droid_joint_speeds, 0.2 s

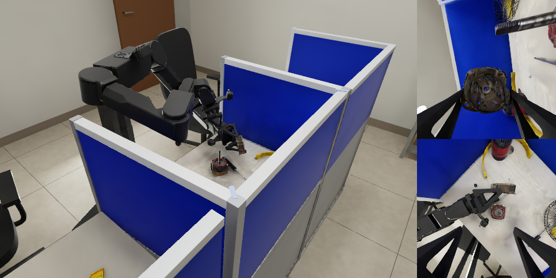R joints -81 11 88 -113 -81 -75 70, 407 42 269, 32 21 -93, 44 -90 -5, 95. L joints 22 -28 -46 87 -66 8 -1, 501 62 148, 77 -63 4, 14 11 -98, 83. Camera 732 -1009 912, -27 78 -56, 94 33 0

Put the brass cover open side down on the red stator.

[0.00, 0.00, 0.00, 0.00, 0.00, -0.01, 0.00, 0.04, -0.08, -0.10, -0.08, 0.04, -0.68, 0.41, -0.25, 0.35]
